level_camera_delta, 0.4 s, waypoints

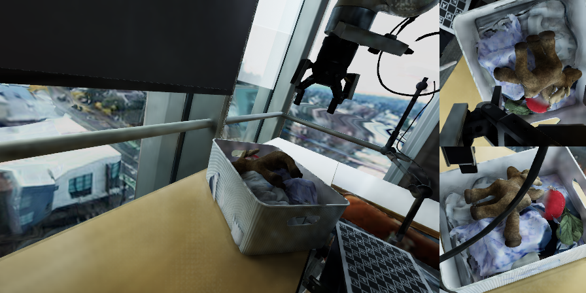R 255 45 536, 0 100 0, -100 0 -6, 88. Camera 408, 9 35 93, 97 -25 0

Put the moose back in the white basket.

R501499502500500500500
